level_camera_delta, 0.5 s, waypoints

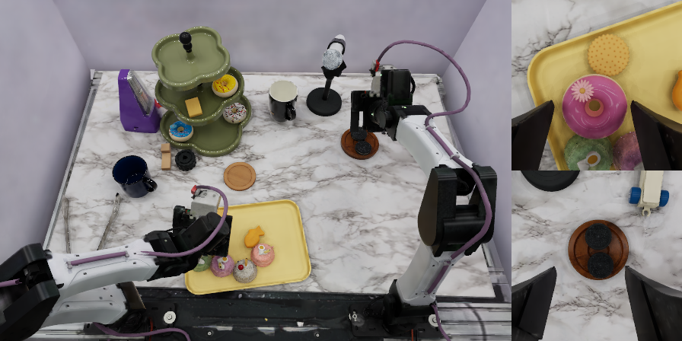R 297 823 639, -3 71 71, 100 0 4, 74. L -120 917 364, 13 67 73, 98 1 -19, 84. Camera 955, 0 86 51, 100 0 0

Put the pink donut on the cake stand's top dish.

R501501501500500500501 L502511501500501499501
